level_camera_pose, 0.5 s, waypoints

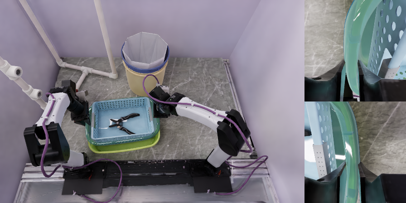R 53 860 427, -19 89 42, 98 15 11, 19. L -301 863 380, 18 98 9, 97 -19 15, 19. Camera 954, 3 86 51, 100 -3 0
R513715357481589542598515511019 L425716345518598509597481515019

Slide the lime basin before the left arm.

R507703360480588542598515516000 L419704343517598513596481519000
